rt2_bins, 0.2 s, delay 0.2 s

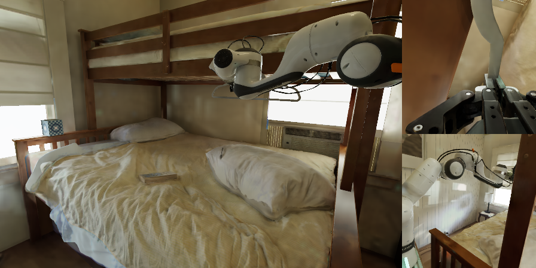R 847 -289 649, 51 -84 -19, -29 4 -96, 6. Camera 185 584 594, 70 -69 -20, -70 -72 3

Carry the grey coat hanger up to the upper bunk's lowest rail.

0 128 128 128 128 128 128 138
